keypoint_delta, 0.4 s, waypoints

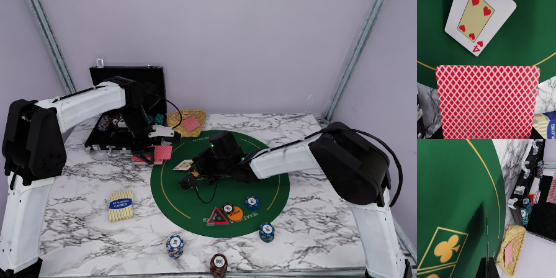R -40 579 538, -65 55 52, -43 -83 34, 0. L -180 538 546, 18 98 0, 2 -1 -100, 63. Camera 637, 1 65 76, 100 -1 0

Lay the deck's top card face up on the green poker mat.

R494501499498496500502504497 L498500501500499506499499496
